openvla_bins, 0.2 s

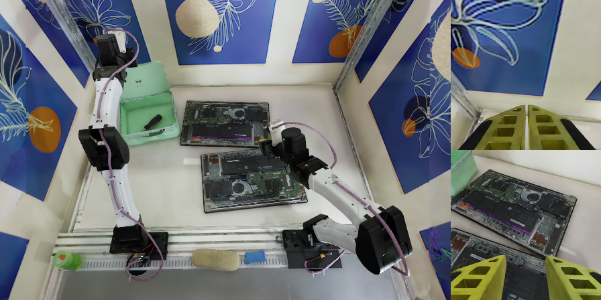R 153 -39 912, -36 -41 84, 91 -37 20, 34. L -384 -380 959, -11 -62 78, 99 -10 6, 0. Camera 951, -1 -50 -86

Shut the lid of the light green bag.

128 128 128 128 128 128 97 129 134 132 122 129 128 0
